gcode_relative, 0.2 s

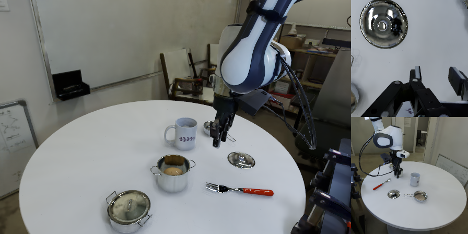R 490 -32 99, 0 0 -100, -5 100 0, 44. Camera 241 534 488, 54 -71 -46, -78 -62 5

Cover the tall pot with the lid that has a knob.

G91 G1 X-16.9 Y-39.4 Z-20.3 A-0.1 B0.0 C-3.2 S43.8
